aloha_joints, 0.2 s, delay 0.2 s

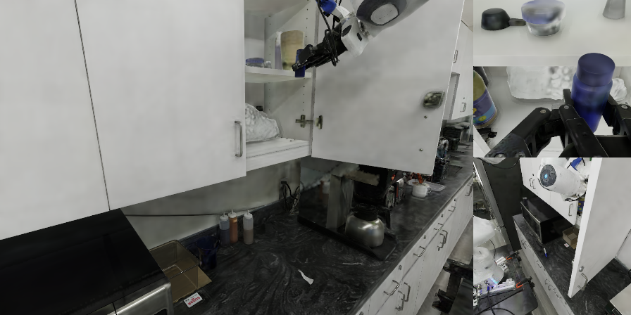R joints -75 -19 57 -126 102 152 84, 653 -143 797, 92 6 -40, 5 -100 -4, 33. Camera 147 513 685, 77 -59 -23, -61 -79 -2
[-1.303, -0.325, 0.996, -2.193, 1.774, 2.656, 1.465, 0.37]

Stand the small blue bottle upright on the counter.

[-1.253, -0.382, 0.895, -2.340, 1.870, 2.417, 1.225, 0.00]
